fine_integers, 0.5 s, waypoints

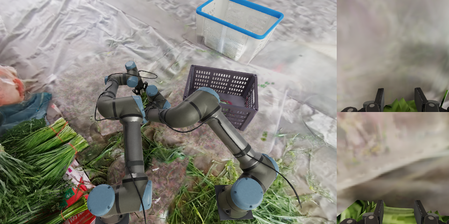R 743 113 22, 28 2 -96, -55 82 -15, 44. L 870 206 19, -3 -18 -98, 56 -82 13, 44. Camera -144 24 1237, 56 -1 -83, -4 -100 -1
74311,11316,2193,-8615,27334,-982,4446,87020,20619,1902,28474,8623,-1146,4409

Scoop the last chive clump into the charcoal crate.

75239,11720,2107,-8620,27343,-983,4399,86188,19938,1937,28478,8631,-1148,4380
